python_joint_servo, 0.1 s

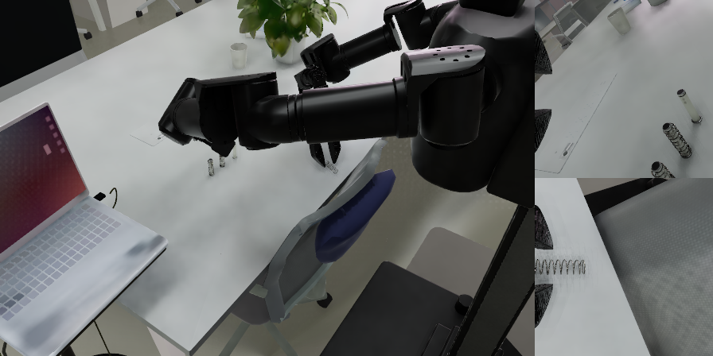R joints -63 -25 92 -46 -1 -48 76, 364 -134 17, -45 21 -87, 42 91 0, 32. L joints -83 31 -111 -52 -43 -21 12, 684 91 173, 54 -65 -54, 17 71 -68, 32. Camera -136 901 945, 43 -62 -66, -82 -57 0
right.servo_j([-1.101, -0.440, 1.604, -0.805, -0.011, -0.838, 1.331])
right.gripper.move(0.032)
left.servo_j([-1.455, 0.536, -1.936, -0.907, -0.748, -0.364, 0.217])
left.gripper.move(0.032)

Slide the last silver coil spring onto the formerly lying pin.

right.servo_j([-1.090, -0.435, 1.607, -0.801, -0.001, -0.837, 1.319])
right.gripper.move(0.028)
